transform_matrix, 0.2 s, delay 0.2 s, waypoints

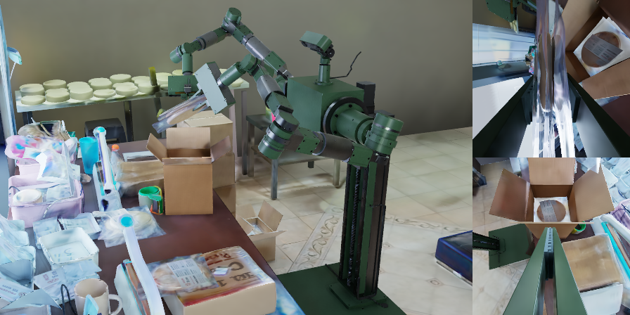R 425 -287 317, 18 62 -77, 96 -28 0, 0. L 465 -47 412, 41 -69 -59, -29 51 -81, 28. Camera 946 1676 868, -32 -88 -34, -94 34 0
right matrix: 0.216 0.960 0.178 0.425 0.734 -0.280 0.619 -0.287 0.644 -0.003 -0.765 0.317; gripper: 0.000
left matrix: -0.862 -0.292 0.414 0.465 -0.507 0.512 -0.694 -0.047 -0.010 -0.808 -0.589 0.412; gripper: 0.028

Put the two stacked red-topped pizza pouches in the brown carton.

right matrix: 0.217 0.959 0.182 0.425 0.741 -0.284 0.609 -0.287 0.636 0.003 -0.772 0.317
left matrix: -0.853 -0.297 0.429 0.462 -0.522 0.490 -0.698 -0.056 -0.004 -0.819 -0.573 0.391; gripper: 0.018
